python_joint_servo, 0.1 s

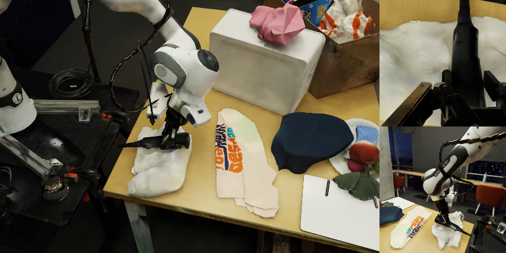R joints 41 44 -37 -106 24 117 -23, 526 62 75, -37 -9 -93, -25 97 0, 47. Camera 798 -571 866, -19 66 -73, 96 28 0
arm.servo_j([0.717, 0.760, -0.638, -1.847, 0.428, 2.040, -0.393])
arm.gripper.move(0.047)

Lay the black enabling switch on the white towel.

arm.servo_j([0.713, 0.797, -0.630, -1.825, 0.440, 2.054, -0.397])
arm.gripper.move(0.075)
